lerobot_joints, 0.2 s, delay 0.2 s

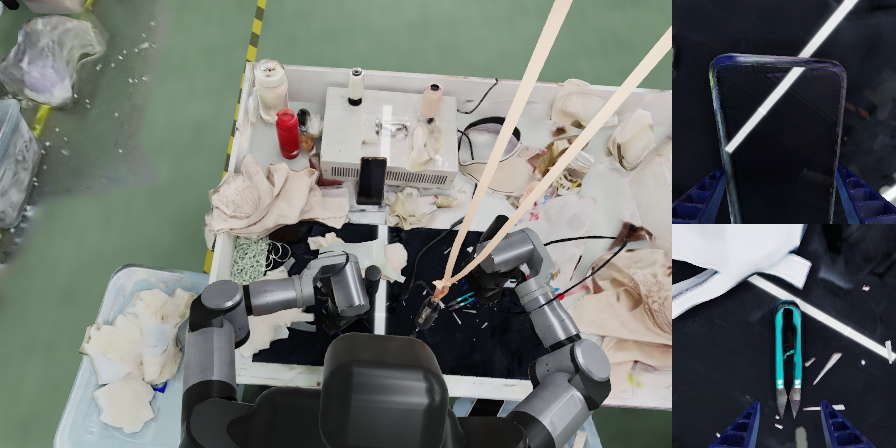R joints -49 -54 34 -79 -67 90 -5, 408 -301 65, 0 0 -100, -86 -51 0, 41. L joints -67 28 -66 -89 64 86 -25, 324 9 29, 0 -1 -100, 64 -76 1, 74. Camera -7 36 1307, 43 2 -90, 7 -100 1
{"right_j1.pos": -49.5, "right_j2.pos": -53.6, "right_j3.pos": 34.3, "right_j4.pos": -79.1, "right_j5.pos": -67.4, "right_j6.pos": 90.5, "right_j7.pos": -4.8, "right_grip.pos": 40, "left_j1.pos": -67.2, "left_j2.pos": 27.5, "left_j3.pos": -66.5, "left_j4.pos": -89.3, "left_j5.pos": 64.4, "left_j6.pos": 85.7, "left_j7.pos": -24.6, "left_grip.pos": 71}

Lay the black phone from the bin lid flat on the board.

{"right_j1.pos": -49.5, "right_j2.pos": -53.6, "right_j3.pos": 34.3, "right_j4.pos": -79.1, "right_j5.pos": -67.4, "right_j6.pos": 90.5, "right_j7.pos": -4.8, "right_grip.pos": 40, "left_j1.pos": -67.1, "left_j2.pos": 27.2, "left_j3.pos": -66.7, "left_j4.pos": -88.8, "left_j5.pos": 64.3, "left_j6.pos": 85.6, "left_j7.pos": -24.4, "left_grip.pos": 37}
